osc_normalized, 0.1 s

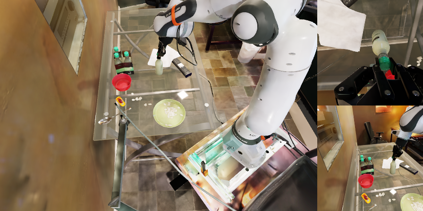R 620 71 161, 16 23 -96, -83 55 0, 26. Camera -49 527 898, 44 -29 -85, -56 -83 0

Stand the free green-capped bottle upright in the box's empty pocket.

[-0.002, 0.001, 0.003, 0.000, 0.000, 0.000, 1.00]
